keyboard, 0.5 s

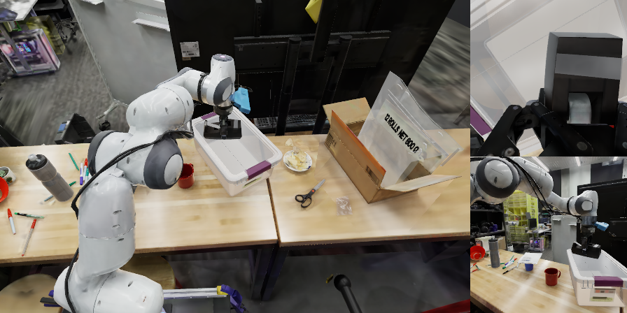R -42 769 826, 0 100 1, 5 1 -100, 72. Camera 976, 1 75 66, 100 -1 0

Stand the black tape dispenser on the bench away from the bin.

> r1 x40
